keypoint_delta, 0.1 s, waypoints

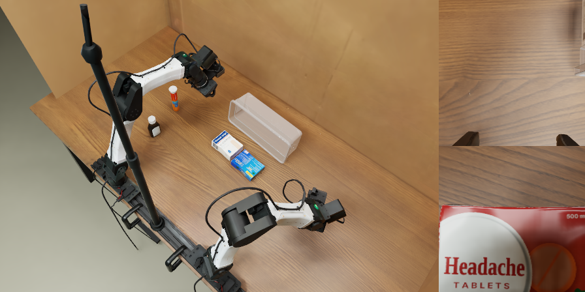R 310 1229 482, 16 88 44, 94 1 -35, 65. L -44 1132 975, 29 91 28, 70 0 -71, 39. Camera 1302, 0 85 53, 100 0 0

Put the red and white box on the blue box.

R453479601446498468445498549 L501501499502500498495499504
